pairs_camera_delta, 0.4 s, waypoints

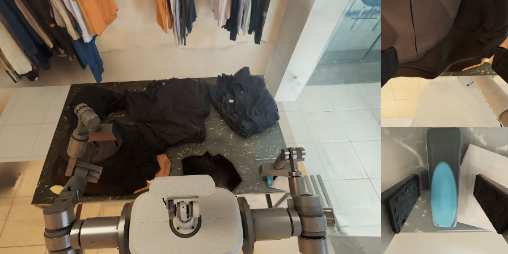R 481 313 1429, 3 56 83, 100 -4 0, 55. L -444 99 1245, 4 54 84, 100 -6 -1, 94. Camera 1387, -2 -56 -83

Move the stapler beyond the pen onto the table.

R: position x=+0 y=+0 z=+0 grip=-40 | L: position x=+0 y=-2 z=-1 rotation rx=-0.1 ry=-0.1 rz=+0.1
